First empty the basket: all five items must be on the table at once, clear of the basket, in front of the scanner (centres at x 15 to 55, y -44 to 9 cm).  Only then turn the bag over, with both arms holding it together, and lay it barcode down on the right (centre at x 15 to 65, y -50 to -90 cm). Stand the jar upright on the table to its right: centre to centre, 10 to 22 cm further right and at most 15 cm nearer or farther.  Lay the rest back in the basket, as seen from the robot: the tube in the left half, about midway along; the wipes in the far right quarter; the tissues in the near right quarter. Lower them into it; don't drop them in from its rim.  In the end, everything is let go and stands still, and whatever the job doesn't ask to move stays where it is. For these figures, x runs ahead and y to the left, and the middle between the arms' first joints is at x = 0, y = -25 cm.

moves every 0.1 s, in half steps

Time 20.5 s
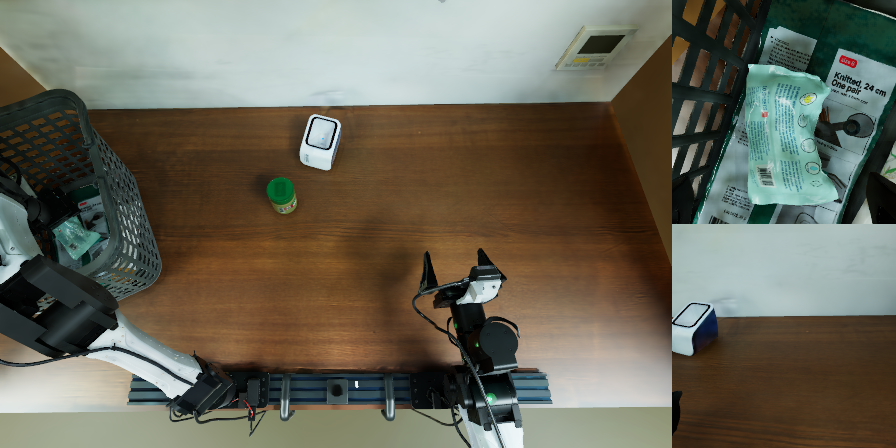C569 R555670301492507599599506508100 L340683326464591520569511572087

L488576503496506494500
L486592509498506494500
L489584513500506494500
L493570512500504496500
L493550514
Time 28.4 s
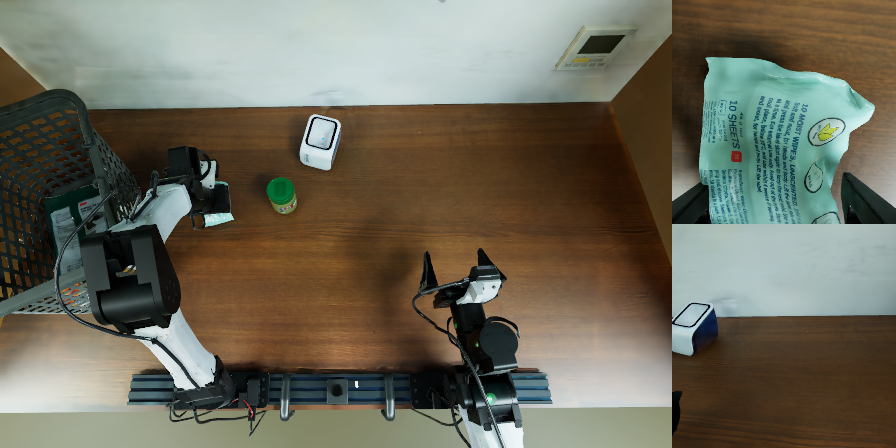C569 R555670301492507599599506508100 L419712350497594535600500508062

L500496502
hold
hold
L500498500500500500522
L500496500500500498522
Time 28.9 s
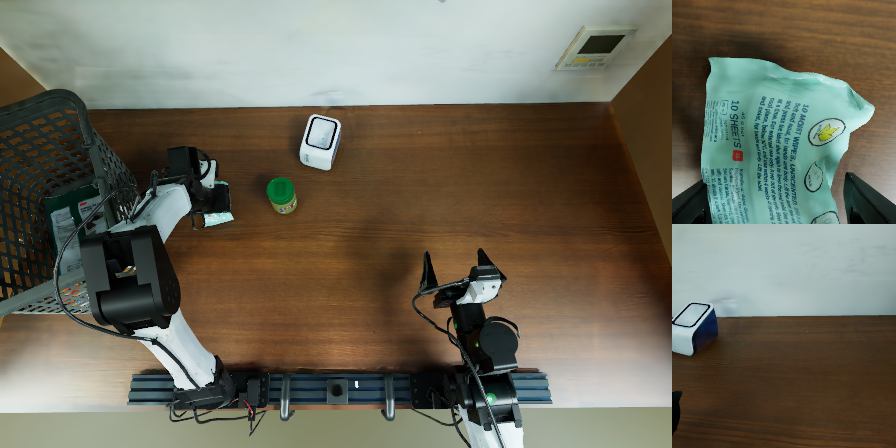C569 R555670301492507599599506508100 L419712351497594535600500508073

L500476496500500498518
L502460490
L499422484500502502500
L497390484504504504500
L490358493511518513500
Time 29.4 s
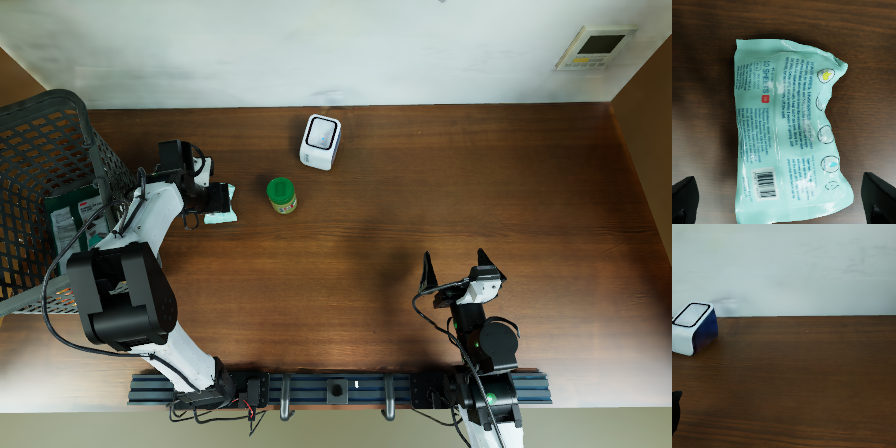C569 R555670301492507599599506508100 L420699345497594533600500507082

L484344497513532523500
L474342497514542533500
L468346496512548539500
L458350492512548543500
L451352490514548543500
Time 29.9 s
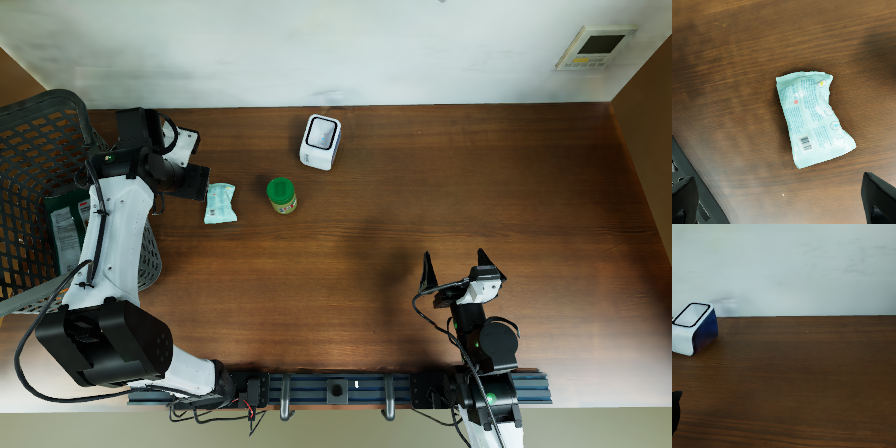C569 R555670301492507599599506508100 L418669344491590542597517484082

L435356481514534537500
L425360474516524531500
L408378464517502515500
L398392457516486499500
L385420450515464479500
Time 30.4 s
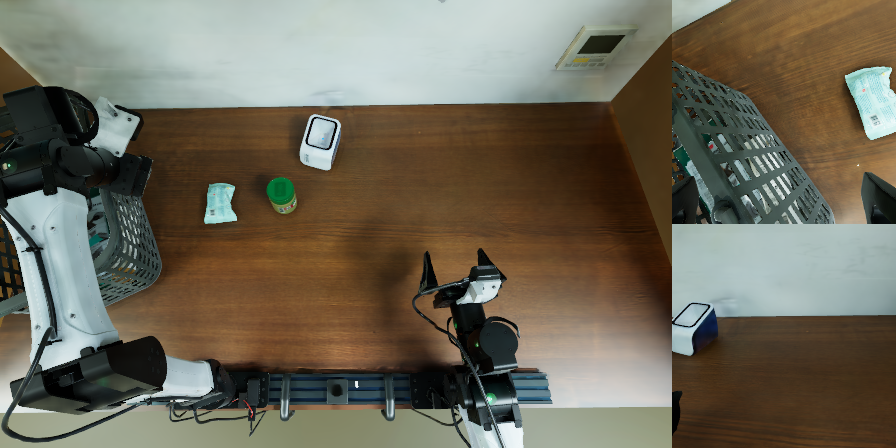C569 R555670301492507599599506508100 L401640337480582553591535480082

L381440450518450465500
L381480450514440451500
L382510454511436443500
L394556465497444442500
L408584470487454445500
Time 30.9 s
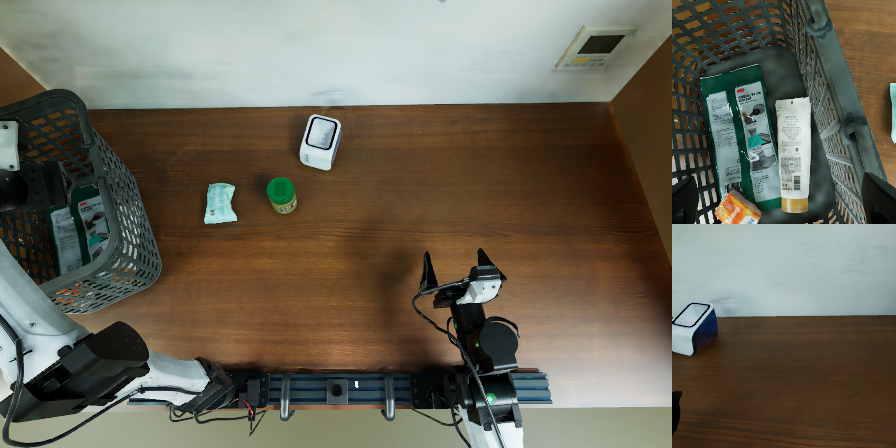C569 R555670301492507599599506508100 L376631322476582552597515520082

L433622481474474451496
L449648484462486456500
L469664489454502460500
L478674491450510462500
L486664493455516472500
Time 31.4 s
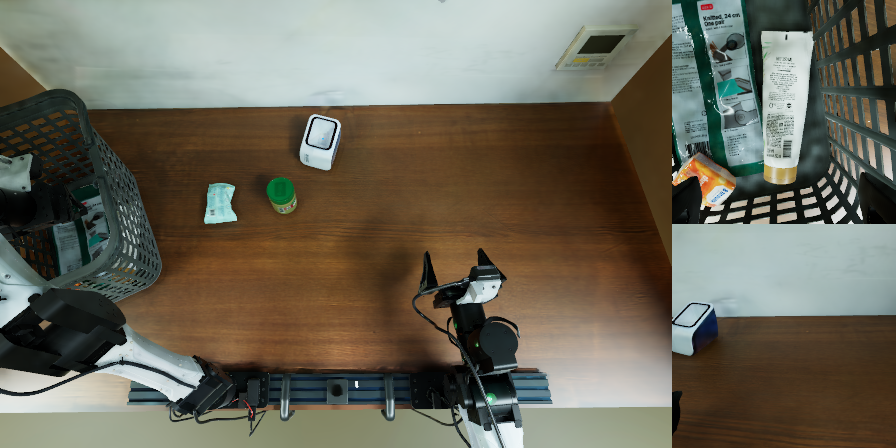C569 R555670301492507599599506508100 L367658318497597526596495528079

L492656490459518478500
L496634490471514485500
L496616496481508489500
L502584496488504491500
L506558494490504491500
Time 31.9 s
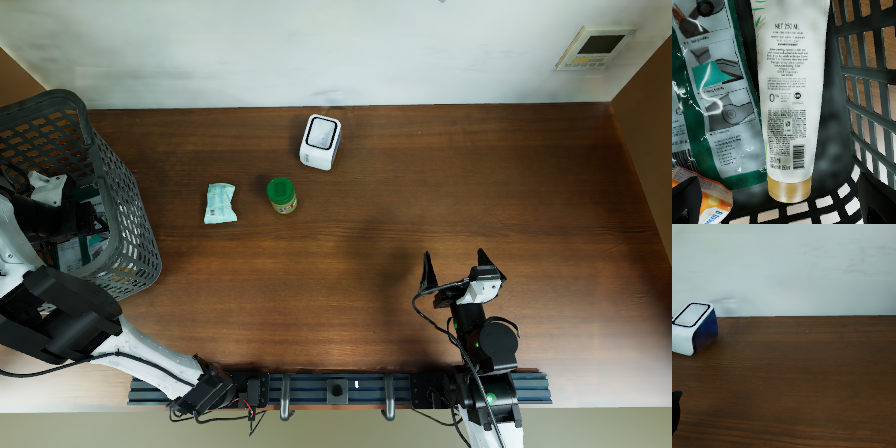C569 R555670301492507599599506508100 L366675317503599515597494523079

L506542494490502493500
L504534496492502492500
L504534496492502492500
L504534496492502492500
L504532496492502492500
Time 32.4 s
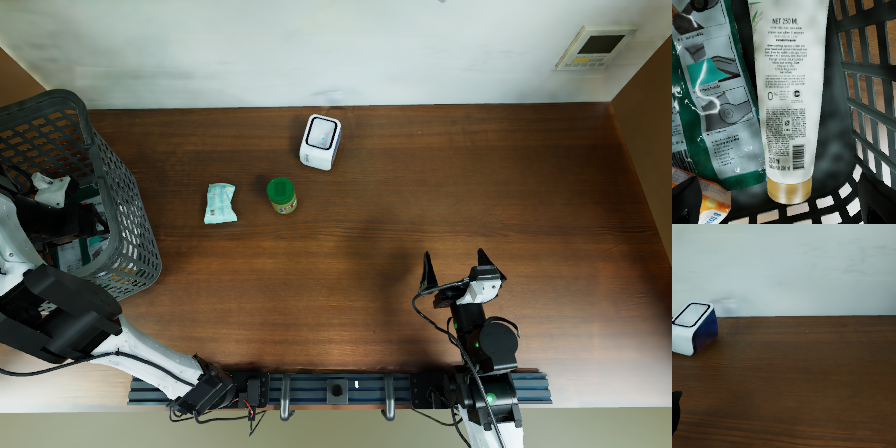C569 R555670301492507599599506508100 L366678317504599513597493522079

L504528498494500492500
L502516498
L502506498
hold
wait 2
L506526498502504500500
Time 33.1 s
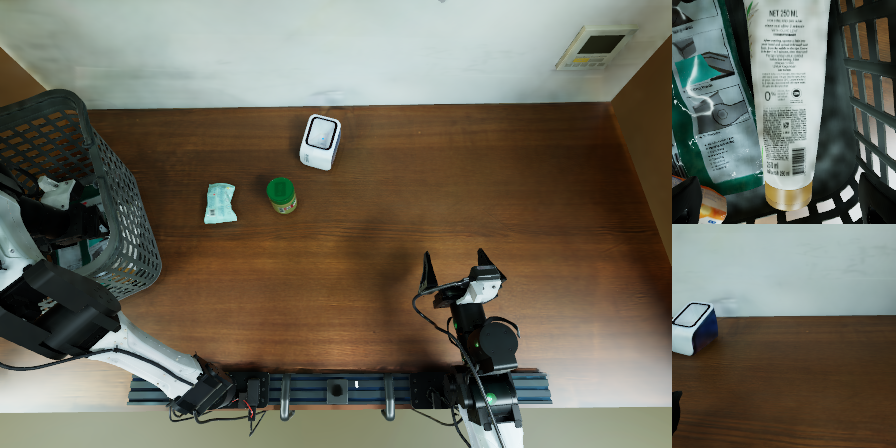C569 R555670301492507599599506508100 L367682316506599511597491522079

L512554495504508500500
L518578495504508500500
L518574499506508502500
L512554505508506504500
L508540510508504506500
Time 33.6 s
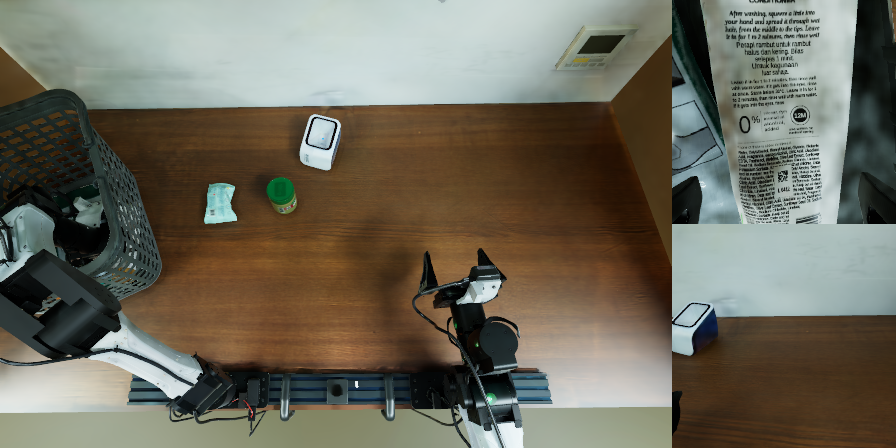C569 R555670301492507599599506508100 L369702315509599509598490519079

L505524514508502506500
L505520512506502504500
L504506510506500502500
L504500508
L504498510
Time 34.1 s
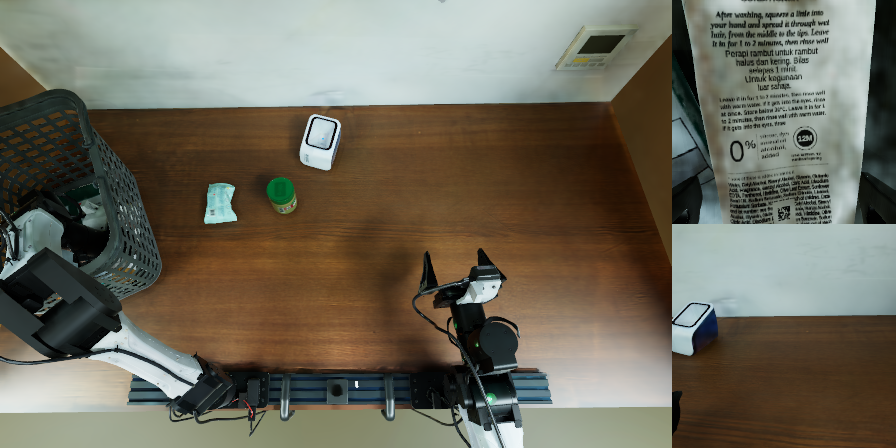C569 R555670301492507599599506508100 L369706315507599510598491518079

L504498510
L504498510
L504498510
L504498510
L504498510
L504498510504500500460
L504498510504500500460
L510498507504500498460
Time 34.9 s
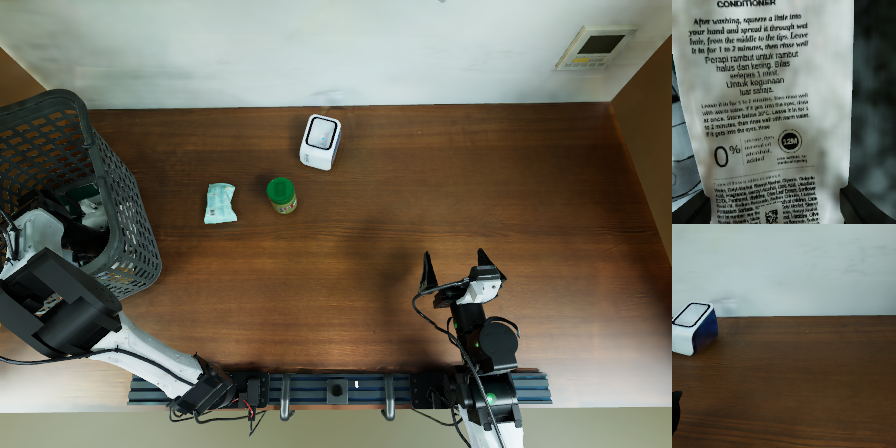C569 R555670301492507599599506508100 L369706316506599510598492518051

L508498508504500498460
L508496506504500498460
L508496506504500498460
L506470502502500498490
L504444496498500496490
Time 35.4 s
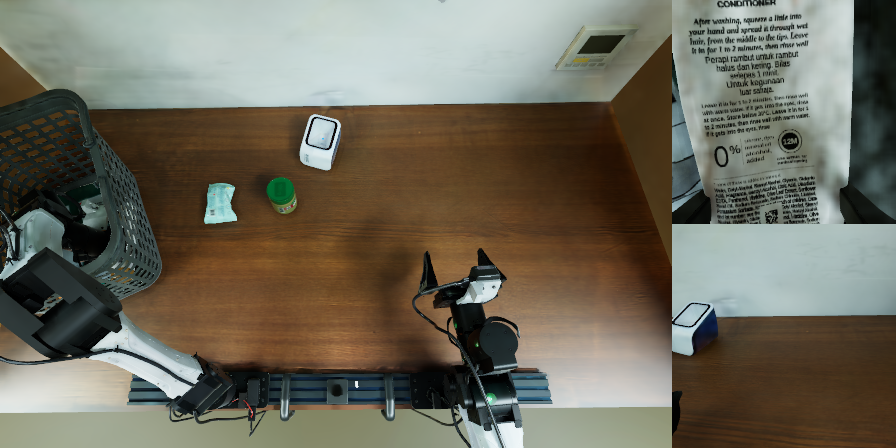C569 R555670301492507599599506508100 L370706315508599509598490518051

L498394500504494502490
L477352511515486513490
L467316518525480527490
L469294516532476534490
L476292507534476538490
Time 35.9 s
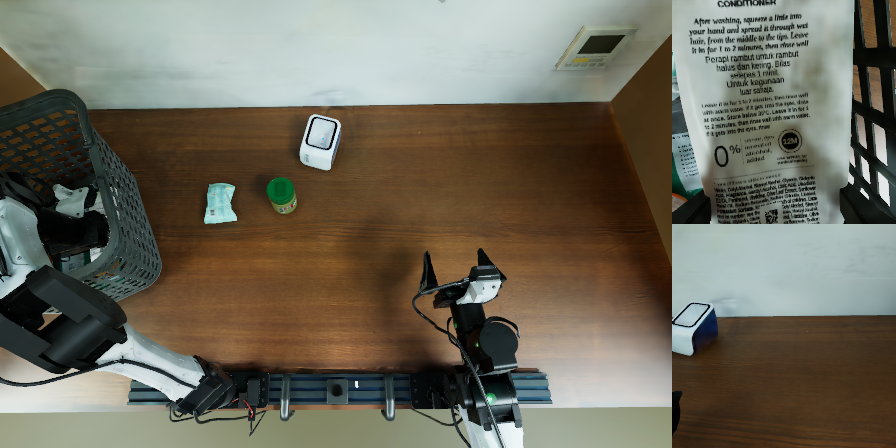C569 R555670301492507599599506508100 L371681315504599516597492524051

L486298503534476540490
L496304498532484544490
L504306494530488549490
L517308487527502557490
L529312481521514563490
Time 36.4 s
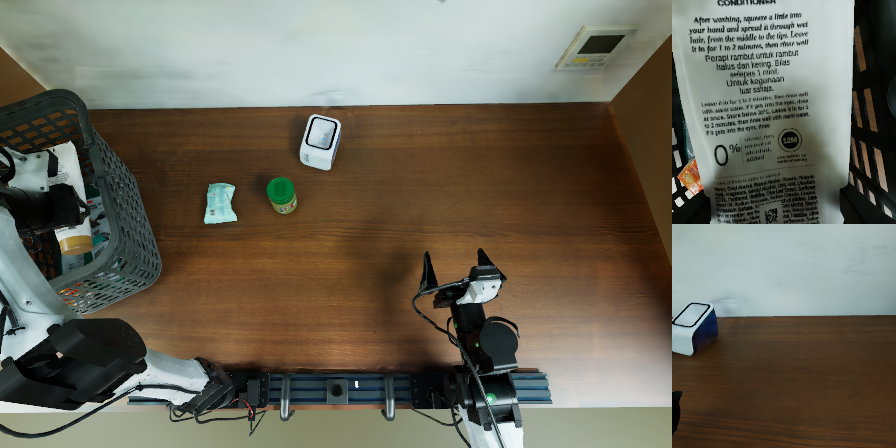C569 R555670301492507599599506508100 L377648317482591536596509526051

L552326467515524563490
L566340455511530564490
L587380434506528548490
L598412419506522534490
L598470417501514514490
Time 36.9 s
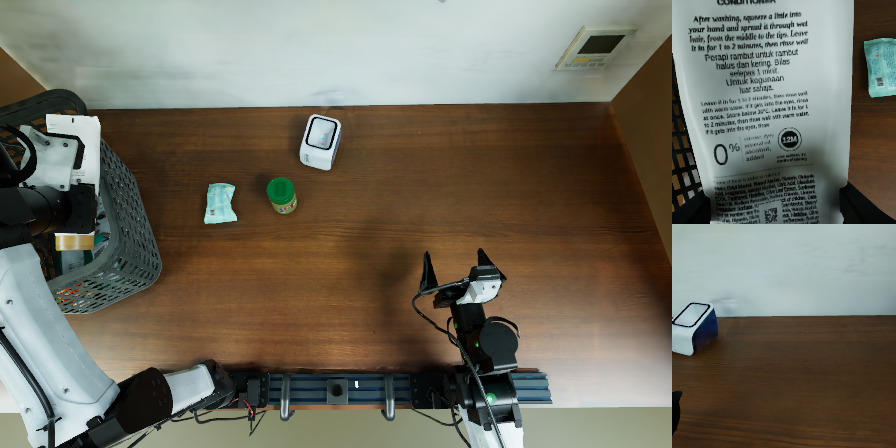C569 R555670301492507599599506508100 L396626311471583548595530506051

L596522419494506498490
L577576434483498487490
L563604445479494481490
L544622456477488481490
L532626466477484481490
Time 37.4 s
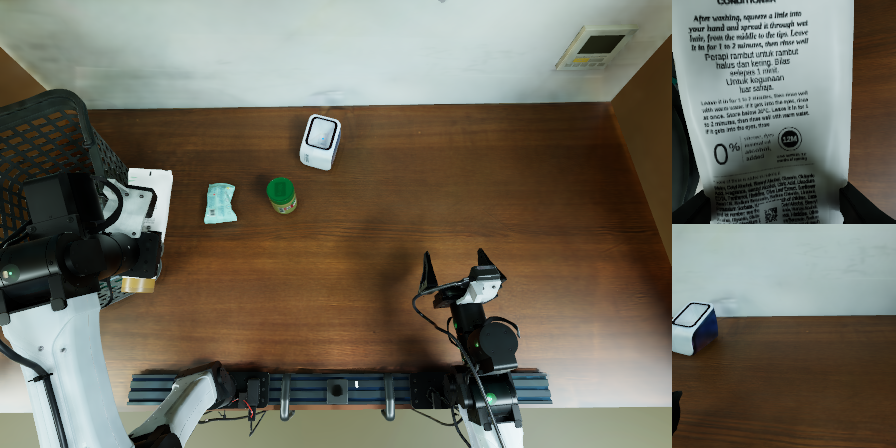C569 R555670301492507599599506508100 L417647297486592536598518494051

L525630471477482483490
L521634475477480483490
L517634475479478487490
L513634475479478487490
L511632475482478491490
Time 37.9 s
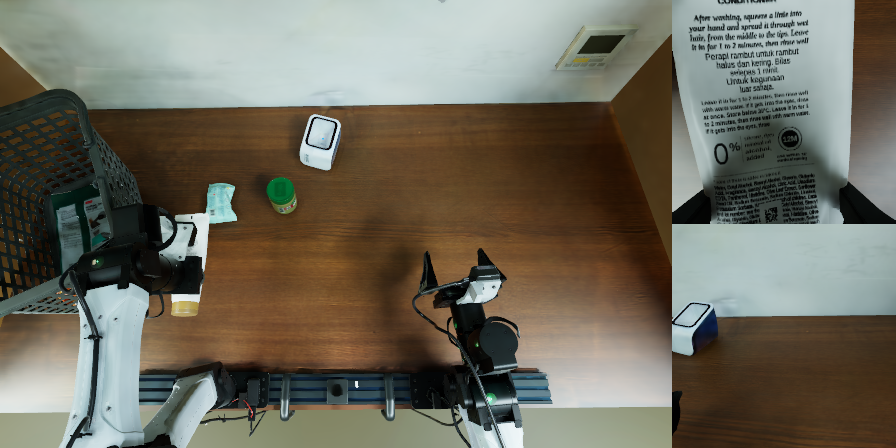C569 R555670301492507599599506508100 L423680292496598517600504501051

L509632478484480493490
L507622480486482495490
L503610482488484497490
L496586490492488500490
L492568494496492502490
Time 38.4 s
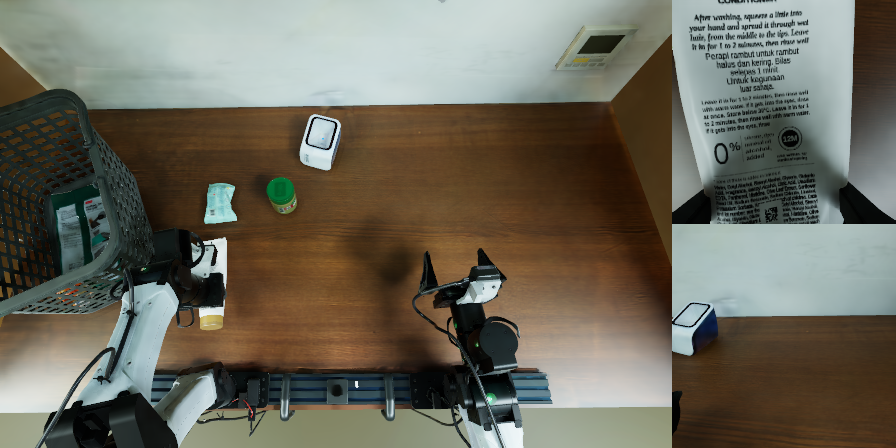C569 R555670301492507599599506508100 L427705288501600509600498508051

L488548499498494504490
L488536499498496504490
L486518503498496506490
L486506503498496506490
L484498507500496506490
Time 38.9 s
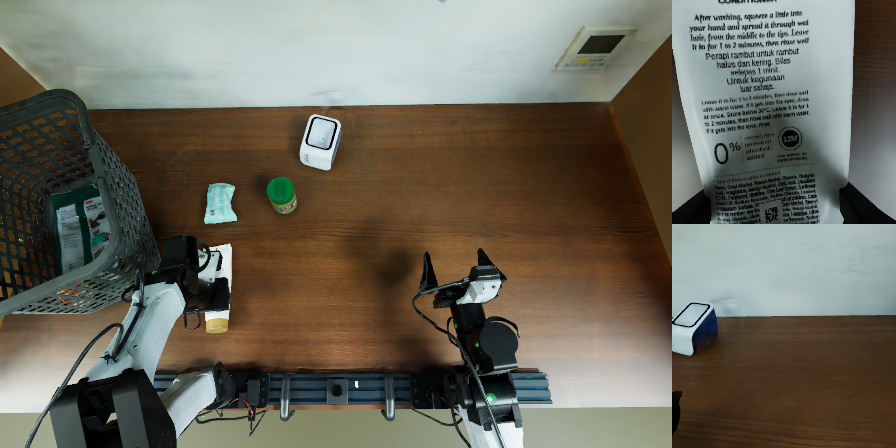C569 R555670301492507599599506508100 L427711287502600508600497508051

L484496507502496506490
L484496507502496506490
L484496507502496506490
L486496505500496506490
L488496505500496506490
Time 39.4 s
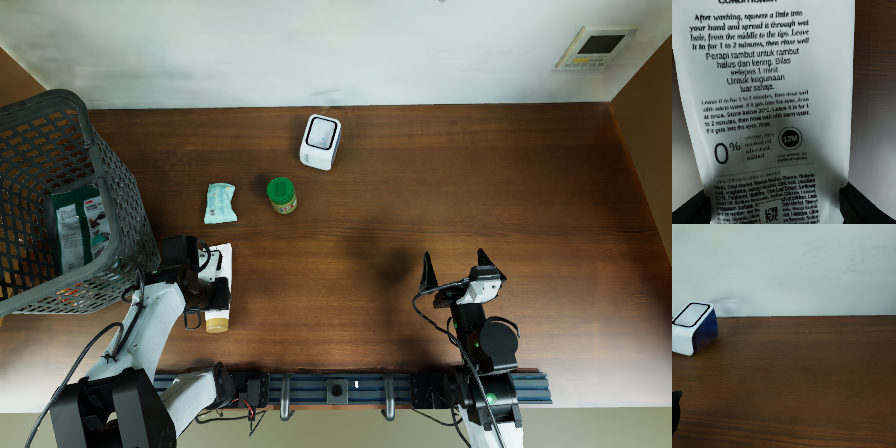C569 R555670301492507599599506508100 L427712288502600508600497508051

L488496505500498506490
L490496504
L492496506
L494496506
L496496506
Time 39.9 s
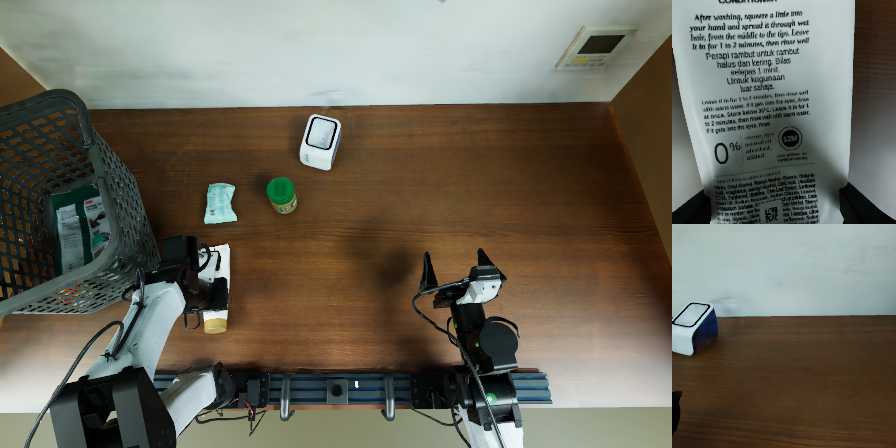C569 R555670301492507599599506508100 L426712287499600507600500509051

L498494506
L498494506
L500496506
L500498504
hold
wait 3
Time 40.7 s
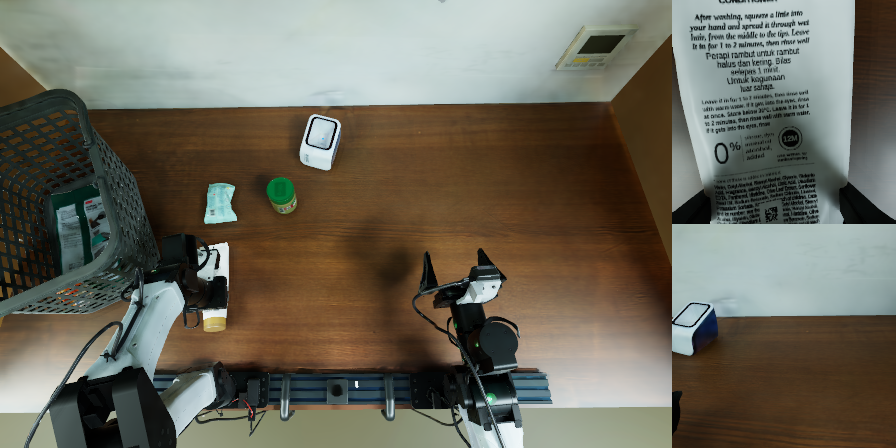C569 R555670301492507599599506508100 L425711288499600508600500510051

L500498500500500500525
L502494500500500500525
L502474498500500500520
L502456494
L500416496504498502500
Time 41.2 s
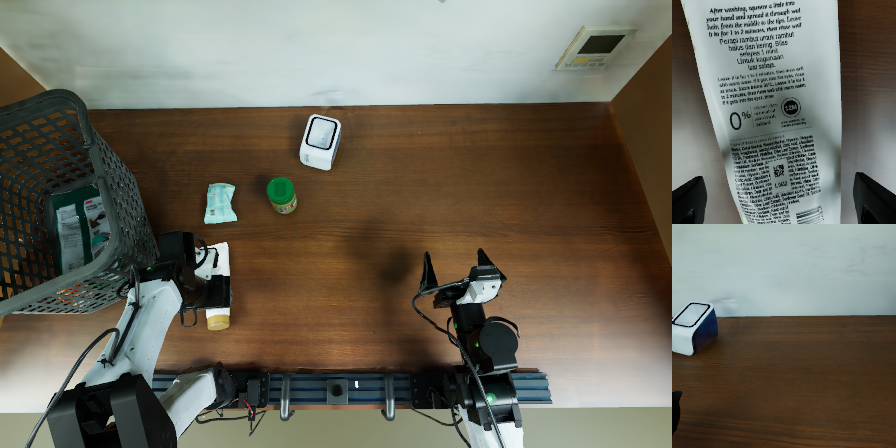C569 R555670301492507599599506508100 L426707287499600506600500510074

L496388500506496504500
L484362507515482511500
L474354509519472517500
L466352508523458523500
L458352508527448525500
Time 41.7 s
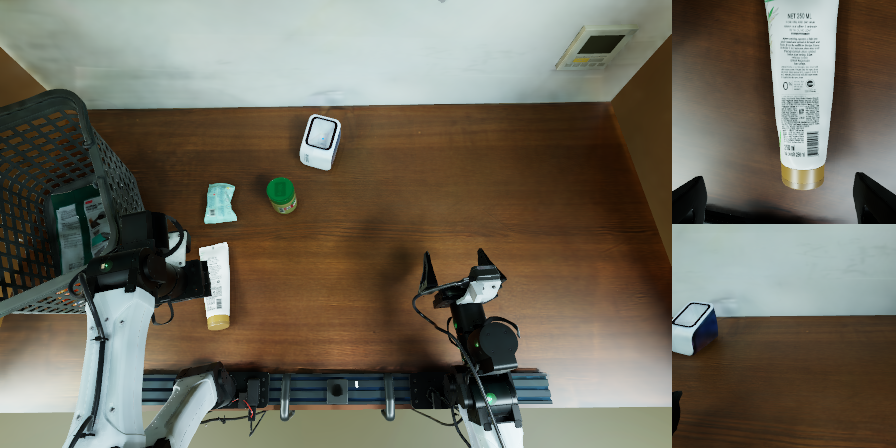C569 R555670301492507599599506508100 L422680288492599513598505520074

L452356504529436525500
L446358503533428522500
L440364505535420520507
L436372507535416516507
L425388516533412514506
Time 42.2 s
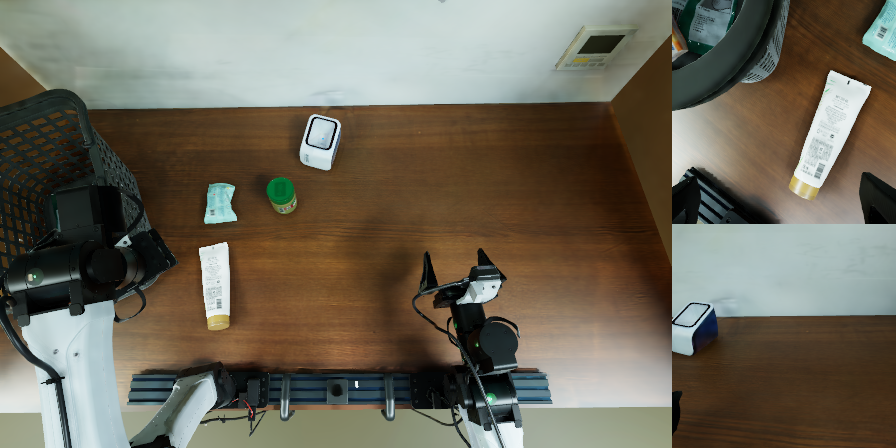C569 R555670301492507599599506508100 L412647291468591527576507565081

L415400520533410512500
L396426537525412517505
L380444550517414519500
L367484557505418518505
L361510557499420516500
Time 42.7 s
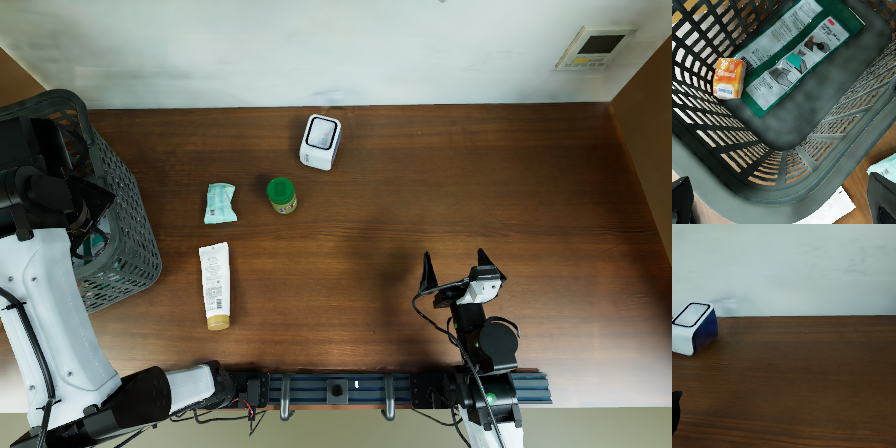C569 R555670301492507599599506508100 L392633302448584519536501593088

L366540545503416512505
L376558536508412510500
L393572517514410505505
L406578509520408505500
L422588492520406505500
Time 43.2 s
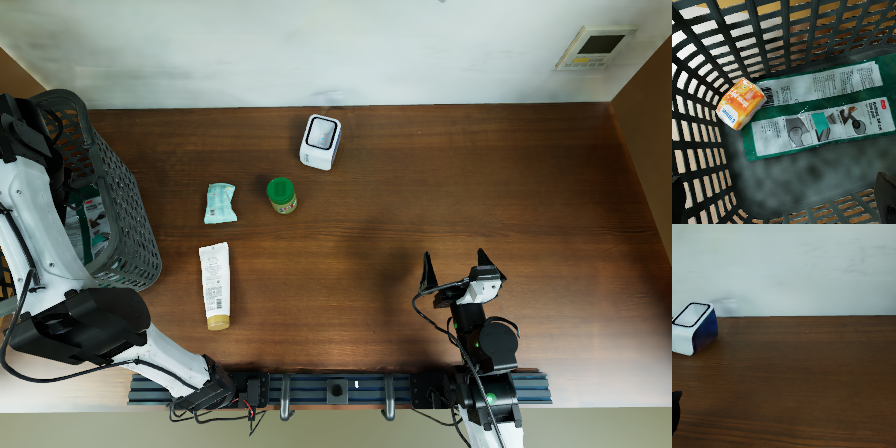C569 R555670301492507599599506508100 L366648311445583488476498597096

L433596481518404505500
L442606469514404507500
L446614461512404507500
L456612454506412508500
L463616448498420506500
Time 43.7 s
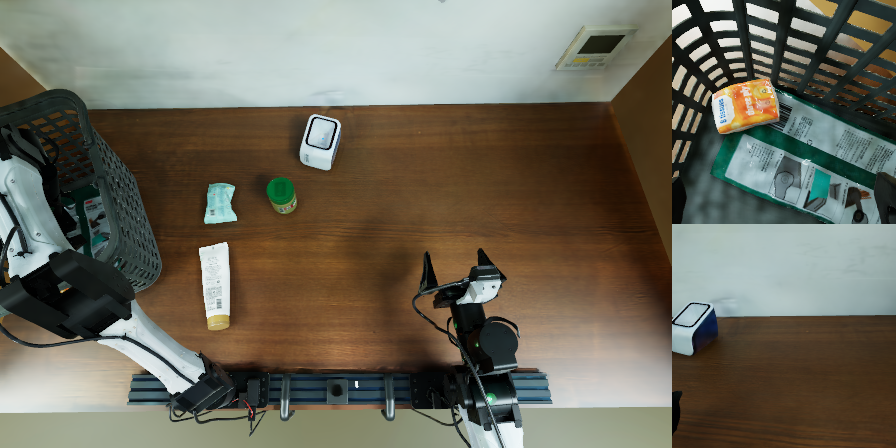C569 R555670301492507599599506508100 L354668306457583466427489567096

L478608451490442500500
L488596455484460495500
L496562466486478495500
L503538478488488497500
L505522484490494498500
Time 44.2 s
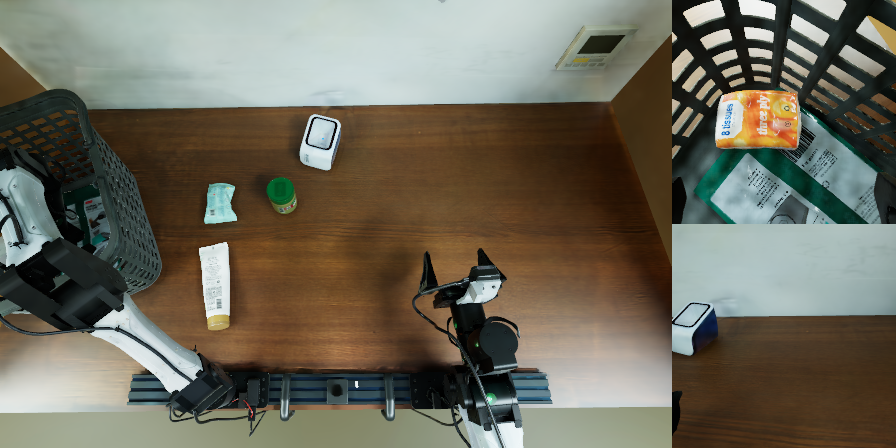C569 R555670301492507599599506508100 L351680302465583456414491550096

L505520486490498496500
L505520486490498496500
L505520486490500496500
L505518488490500496500
L504512492494500498500
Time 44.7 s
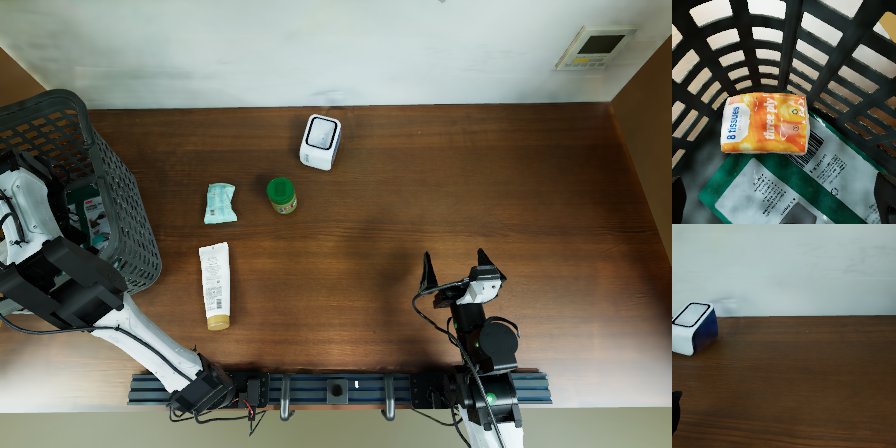C569 R555670301492507599599506508100 L352682300467582453413493549096

L502504496
hold
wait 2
L500522492496500490500
L499544486493498478500
L497572476493498476500
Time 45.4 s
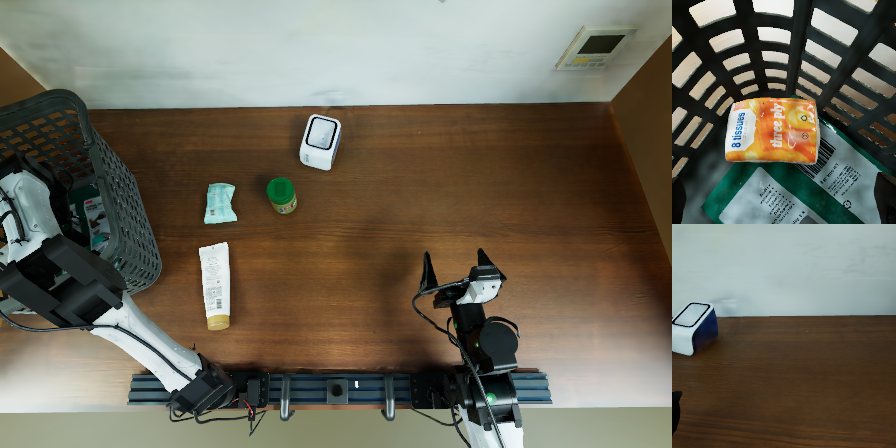C569 R555670301492507599599506508100 L351687298471581449413499548096

L493586472497500478500
L495574476501502486500
L497562478502504490500
L499544486502504492500
L499530488502504494500
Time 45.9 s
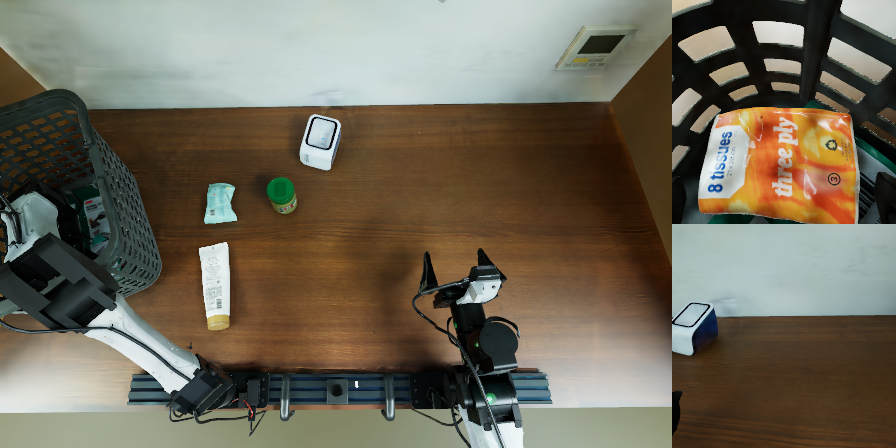C569 R555670301492507599599506508100 L350701293476581447412505547096

L498514496504502496500
L500504498
hold
L500498504
L500498504
L500498504
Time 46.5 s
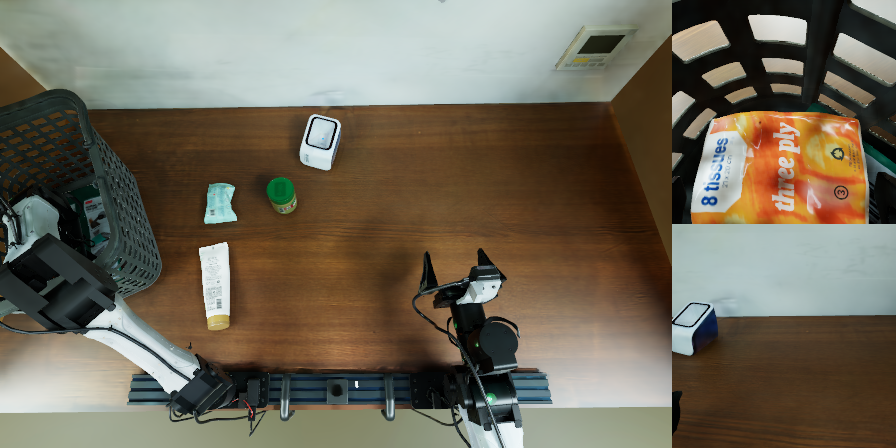C569 R555670301492507599599506508100 L350703292476581447412505548096

L500498504
L500496502
L500496502
L500496502
L500494502
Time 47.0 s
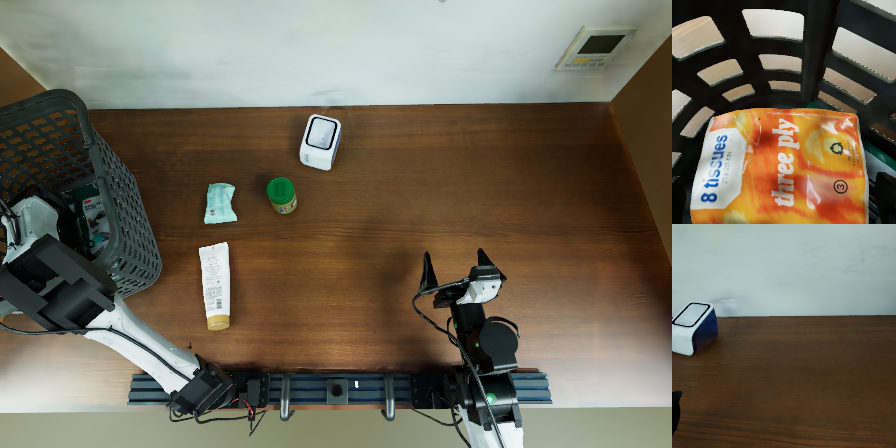C569 R555670301492507599599506508100 L350703292477582448413506548096

L500494502
L500494502
L500494502
L500494502
L500494502
L500494500
L500494500
L500494500
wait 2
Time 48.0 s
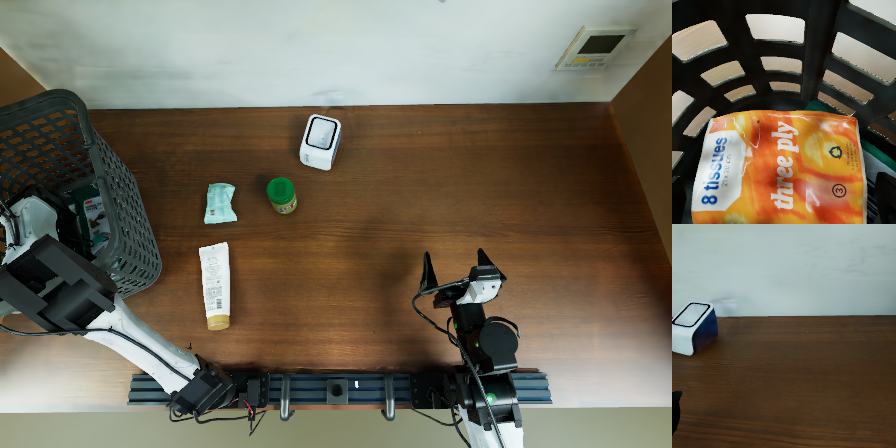C569 R555670301492507599599506508100 L350703292477582448413506548096

hold
hold
L500500500498500500460
L500500500498500500460
L500500500500500500460
L498500500500500500460
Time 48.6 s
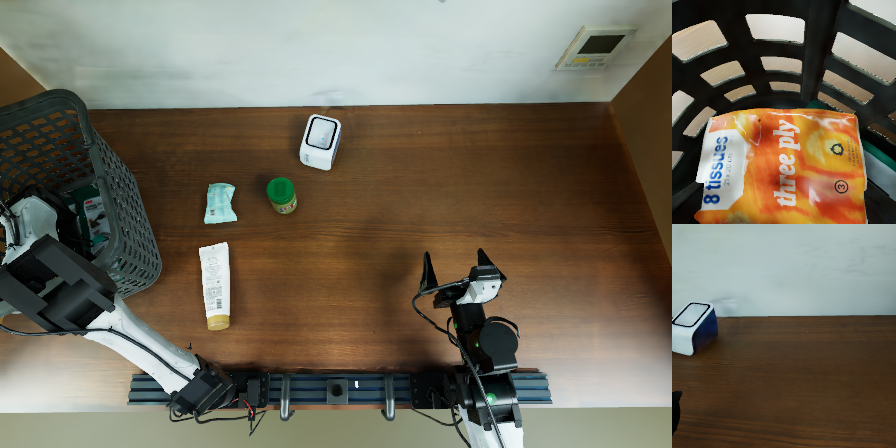C569 R555670301492507599599506508100 L350703292477582448413506548067

L500500500500500500460
L500500500500500500460
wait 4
L500472500
L498444500
L503402516502514502490
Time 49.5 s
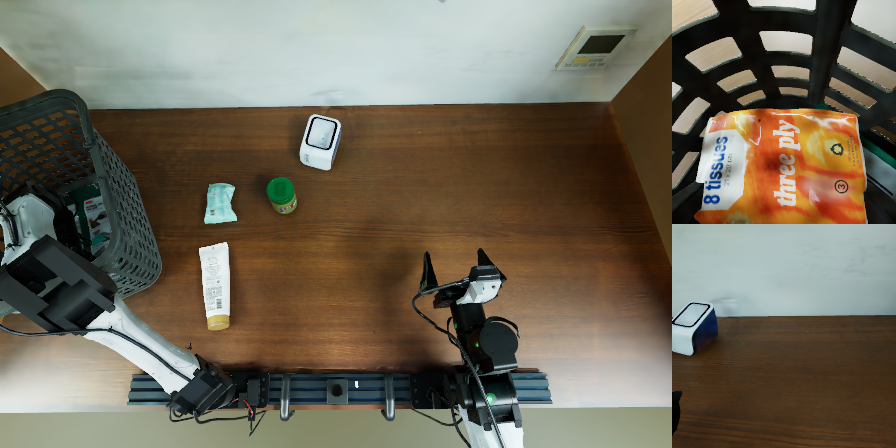C569 R555670301492507599599506508100 L351699292479582447413509548067

L509372530504528506490
L524350543508550508490
L533340558513568511490
L545338560511580513490
L551344556507584514490
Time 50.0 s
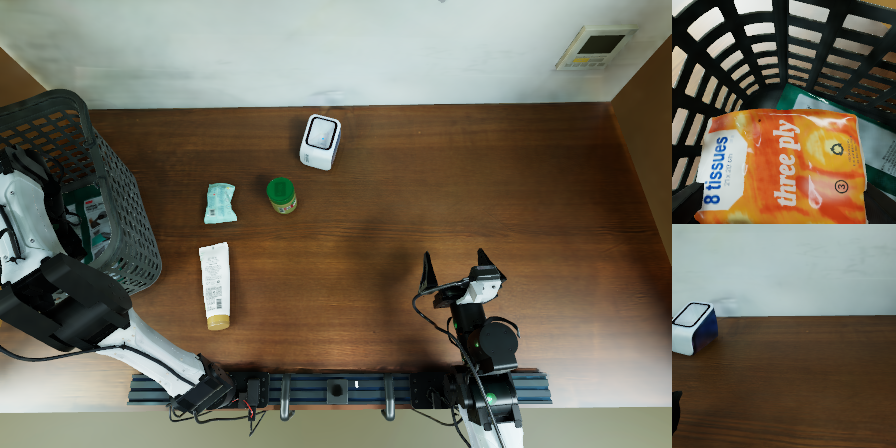C569 R555670301492507599599506508100 L357673299462584462430500571067

L557352553503588520490
L561360553501588524490
L573368550499588530490
L582378544496586534490
L596398543490586537490
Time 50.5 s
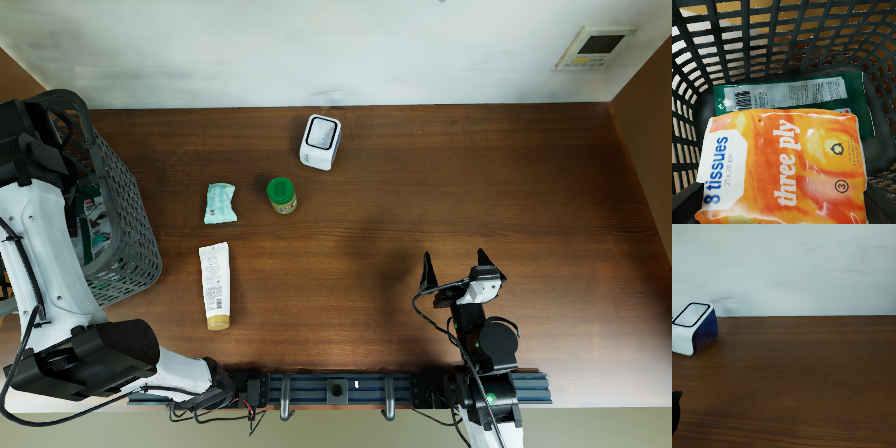C569 R555670301492507599599506508100 L374639312434575507486479597067

L604412545486586539490
L610444543478586539490
L612470543470586542490
L616508540462582540490
L618534542460580538490
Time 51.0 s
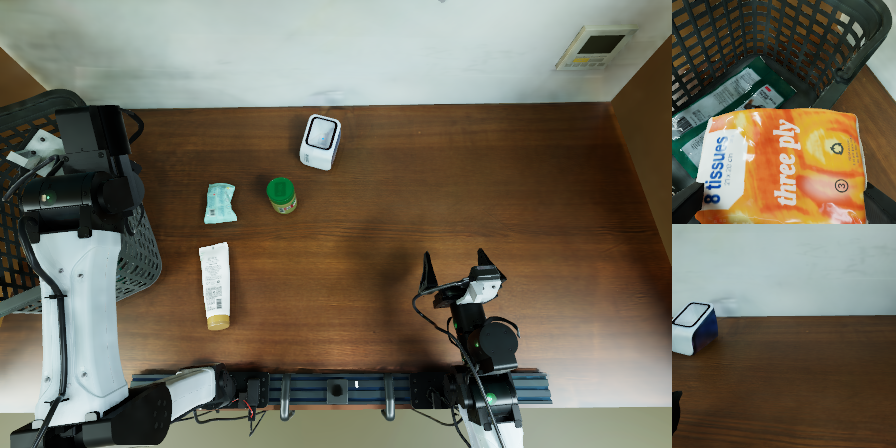C569 R555670301492507599599506508100 L397628321433562541542486590067

L612574539461570530490
L604604533465562522490
L593628523469550512490
L589638520472542501490
L585646516476536493490
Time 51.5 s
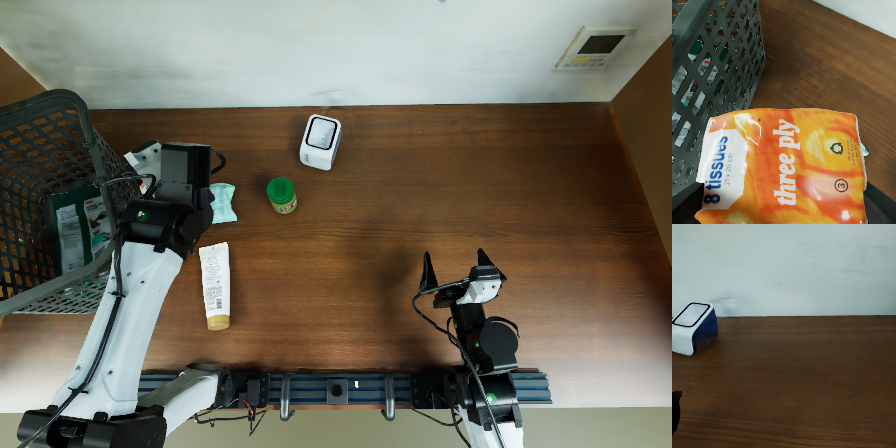C569 R555670301492507599599506508100 L419649327445564554574507567067

L585648514479532489490
L583654510481530487490
L582658508481528485490
L580668504479526485490
L578672502479524485490
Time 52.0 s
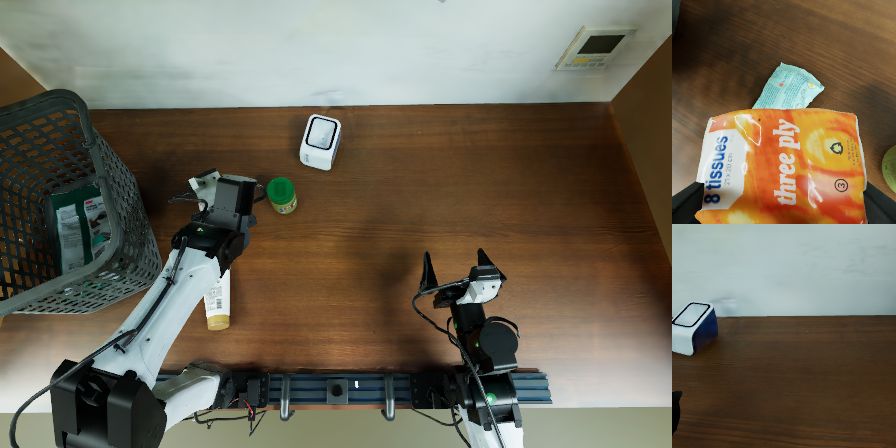C569 R555670301492507599599506508100 L434677330461571558586505551067

L566660497481520485490
L554648493481516487490
L534622490486508491490
L519606489488504495490
L511584489492502496490
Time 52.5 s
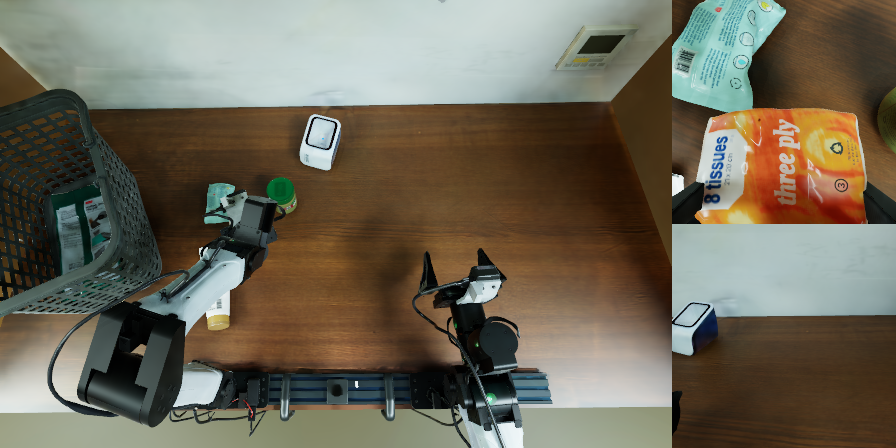C569 R555670301492507599599506508100 L443702330472577557590501543067

L508572492492502498490
L508550492492502500490
L506536492492502500490
L506526494494502500490
L506524494
L506524492494502500490
